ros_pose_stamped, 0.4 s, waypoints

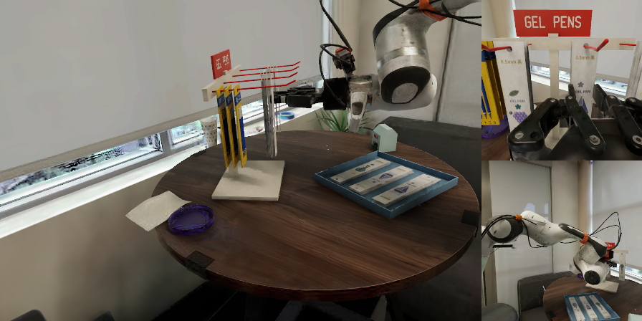R 803 15 209, 84 54 0, 54 -84 0, 32. Camera 302 626 386, 67 -63 -39, -71 -70 -9
pose: {position: {x: 0.8029, y: 0.0146, z: 0.2088}, orientation: {x: -0.679, y: -0.201, z: -0.677, w: 0.201}}
gripper: {position: 0.0323}

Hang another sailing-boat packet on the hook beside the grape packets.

pose: {position: {x: 0.8023, y: 0.0154, z: 0.2080}, orientation: {x: -0.677, y: -0.202, z: -0.678, w: 0.204}}
gripper: {position: 0.0469}
